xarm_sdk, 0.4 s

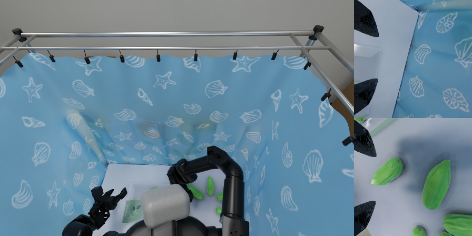R 259 -90 102, -45 -23 -86, -32 -86 39, 83. L 337 318 202, 77 -16 -62, -1 -97 23, 79. Camera -47 -55 1313, 64 -2 -77, -6 -100 -3
right.set_servo_cartesian([259.1, -89.9, 102.2, 155.4, 18.3, -28.5])
right.set_gripper_position(764)
left.set_servo_cartesian([336.5, 317.9, 202.5, 159.9, -48.4, 14.4])
left.set_gripper_position(726)

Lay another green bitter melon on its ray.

right.set_servo_cartesian([227.6, -68.1, 82.3, 157.0, 27.6, -4.5])
right.set_gripper_position(769)
left.set_servo_cartesian([336.5, 317.7, 202.5, 160.0, -48.4, 14.4])
left.set_gripper_position(738)
